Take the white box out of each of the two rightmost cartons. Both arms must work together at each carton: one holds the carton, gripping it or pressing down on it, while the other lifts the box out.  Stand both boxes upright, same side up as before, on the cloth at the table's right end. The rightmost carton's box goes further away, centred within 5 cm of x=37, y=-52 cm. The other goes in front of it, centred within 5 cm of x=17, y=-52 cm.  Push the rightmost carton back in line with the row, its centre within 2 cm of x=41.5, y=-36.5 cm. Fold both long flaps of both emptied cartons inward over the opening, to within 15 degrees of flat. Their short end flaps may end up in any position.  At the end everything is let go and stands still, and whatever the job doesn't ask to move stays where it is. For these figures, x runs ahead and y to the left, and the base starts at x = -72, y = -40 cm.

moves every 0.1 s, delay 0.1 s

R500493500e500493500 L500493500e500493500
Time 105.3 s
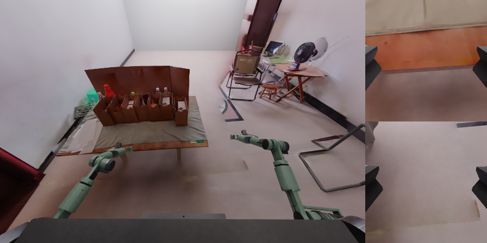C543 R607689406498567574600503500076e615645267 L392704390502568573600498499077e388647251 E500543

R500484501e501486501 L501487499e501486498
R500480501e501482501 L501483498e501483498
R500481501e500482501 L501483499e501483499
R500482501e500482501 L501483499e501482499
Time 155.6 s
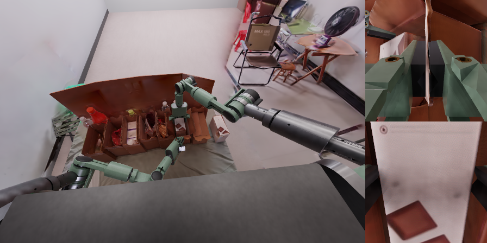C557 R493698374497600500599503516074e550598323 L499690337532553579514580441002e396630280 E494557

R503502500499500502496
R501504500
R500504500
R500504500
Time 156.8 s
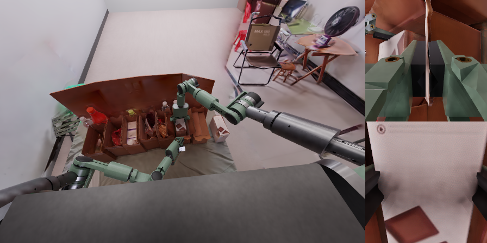C557 R493700374495600499599505516065e553601322 L499690337532553579514579441002e396630279 E494557

hold
hold
hold
R501494498
R502488497500501498490
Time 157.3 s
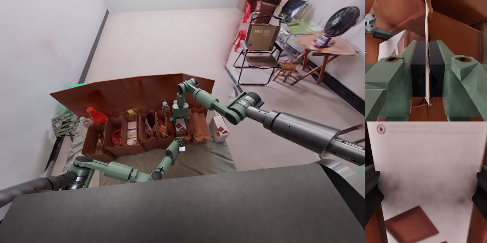C557 R494700373495600499599505516065e553601322 L499690337532553579514580441002e396630279 E494557

R503481495500502497490
R503474493500502497490
R503470494
R501467497
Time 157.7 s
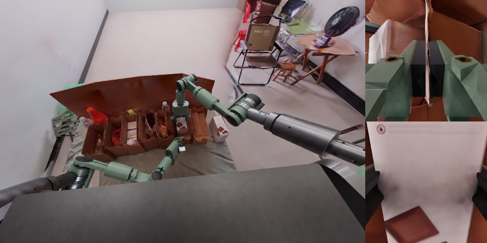C557 R496690371500600499599500513064e554602322 L499690337532553579514580441002e396630279 E494557

R500455499
R501445500
R500441501
R500440501
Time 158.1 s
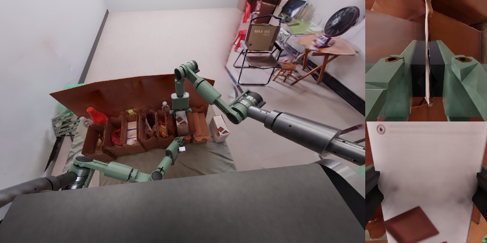C557 R496668371500600499599500513065e554600324 L499690337532553579514580441002e396630279 E494557

R500449500
R500458500
R500472500
R500482500
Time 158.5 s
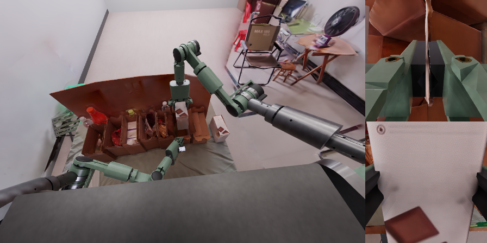C557 R496651371500600499599500513065e553594328 L499690337532553579514580441002e396630279 E494557

R500490500
R500497500
hold
hold
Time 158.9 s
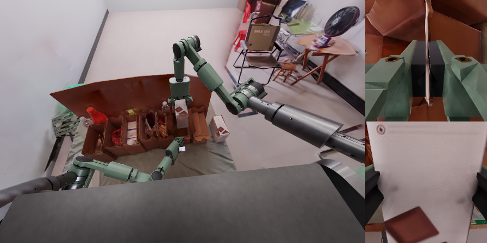C557 R496649371500600499599500513065e553593328 L499690337532553579514580441002e396630279 E494557

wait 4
R506499499
R513499499
R526500497
R536500495
R546500493
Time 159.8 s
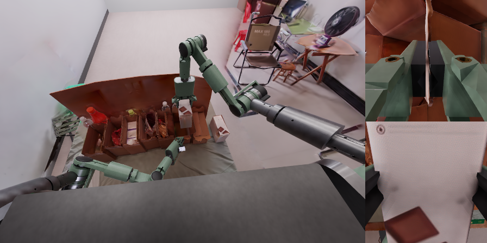C557 R506648370499600500599501513065e561599329 L499690337532553579514580441002e396630279 E494557

R553500492
R555501492
R555501491
R553503487e533522490
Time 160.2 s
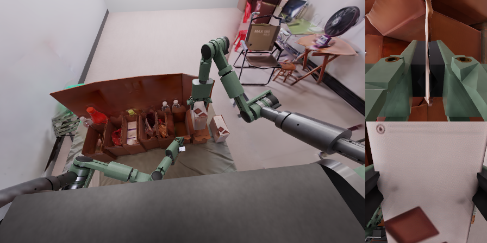C557 R529648366499600499599501513064e576609327 L499690337532553579514580441002e396630279 E494557

R551506483e532523486
R548509476
R545510472
R539512466499501499490
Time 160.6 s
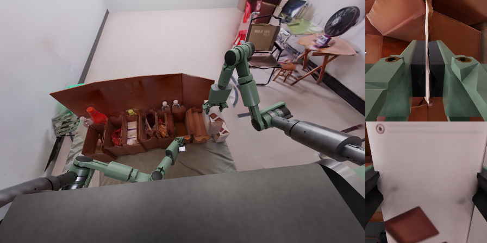C557 R547650359499600500599501513064e589618322 L499690337532553579514580441002e396630279 E494557

R534512462
R525511456500501500490
R518510452
R513509451500501500490e516517471
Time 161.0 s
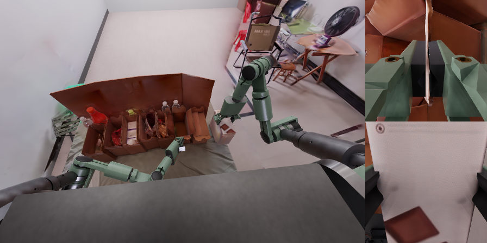C557 R561655339500600500599500511064e600628309 L499690337532553579514580441002e396630279 E494557

R509509452500502500490e514514472
R507511463
R506513473
R506521482
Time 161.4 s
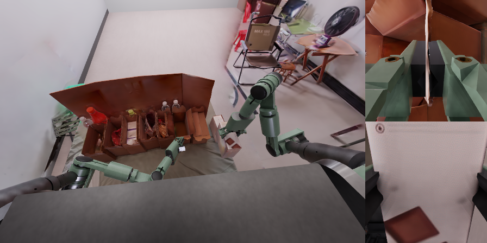C557 R564659324500600500600500509065e606633298 L499690337532553579514580441002e396630279 E494557

R507529490
R509541491e534506470
R511550491e537505465
R512551491
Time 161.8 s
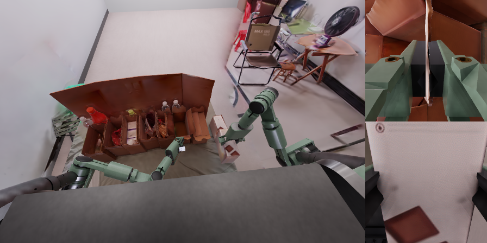C557 R566673320499600500600501509064e615637285 L499690337532553579514580441002e396630279 E494557

R512551491
R510541492
R508532494
R504522497
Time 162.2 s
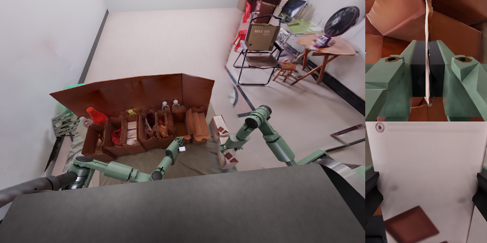C557 R571693316500600500600500509064e626638272 L499690337532553579514580441002e396630279 E494557

R502516498
R501512499
R501511500
R500506500
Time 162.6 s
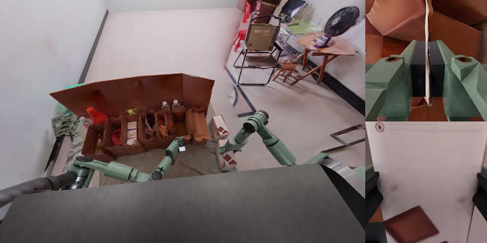C557 R572701316500600500600500509064e628637268 L499690337532553579514580441002e396630279 E494557

hold
R500500500500500500514
R500500500500500500511
R500499500500500500509
